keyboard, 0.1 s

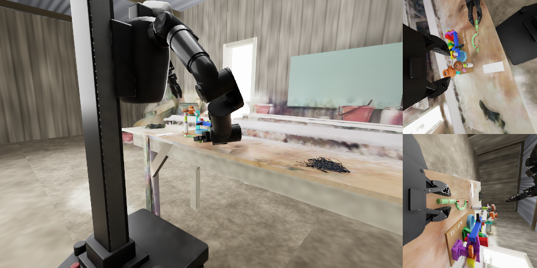R -17 239 1150, -47 26 84, 87 0 49, 32. L -152 5 1403, 36 91 20, -46 -2 89, 69. Camera 258, 0 18 98, 100 0 0

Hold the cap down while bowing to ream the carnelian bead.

R> d1 r5 s3
